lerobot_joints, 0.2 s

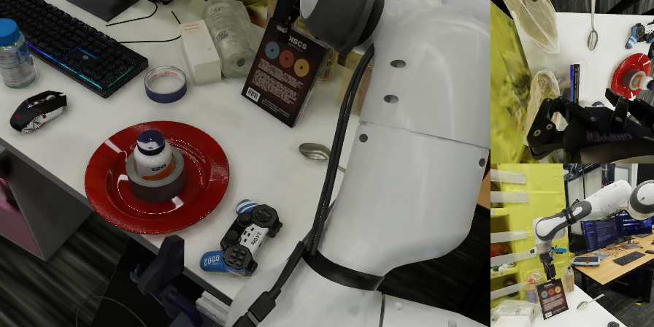R joints 17 47 21 -71 -5 105 -46, 575 396 157, -25 3 -97, -96 15 25, 88. Camera -229 -17 875, 53 35 -77, 56 -83 1
{"j1.pos": 17.3, "j2.pos": 47.2, "j3.pos": 21.1, "j4.pos": -71.2, "j5.pos": -5.3, "j6.pos": 104.8, "j7.pos": -46.3, "grip.pos": 100}

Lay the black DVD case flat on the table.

{"j1.pos": 16.9, "j2.pos": 46.4, "j3.pos": 20.8, "j4.pos": -74.4, "j5.pos": -5.6, "j6.pos": 108.4, "j7.pos": -46.2, "grip.pos": 99}
